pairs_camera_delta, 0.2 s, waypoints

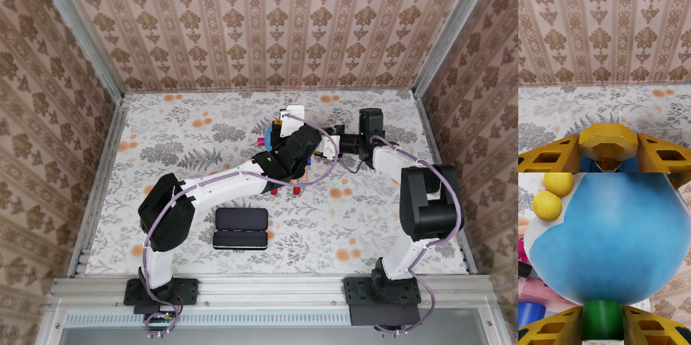R 160 -95 972, -85 -12 52, -2 -96 -26, 24. L 80 -137 887, 1 -71 71, 100 -1 -2, 34. Camera 958, -3 -49 -87

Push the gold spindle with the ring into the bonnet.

R: grip=-24 | L: position x=+0 y=+3 z=+6 rotation rx=+0.1 ry=+0.0 rz=-0.1 grip=-34
